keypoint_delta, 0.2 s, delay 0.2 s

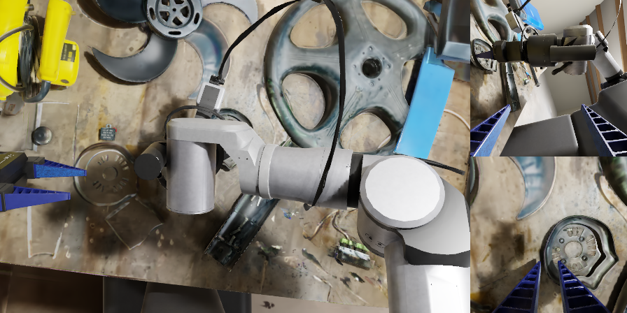R 64 818 69, 14 95 29, 96 -6 -27, 27. L -145 636 -21, 100 -1 -1, -1 -96 -29, 103. Camera 861, 16 99 3, 99 -16 0

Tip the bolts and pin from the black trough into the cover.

R522460458485498513517500490 L500500500500496499499505501
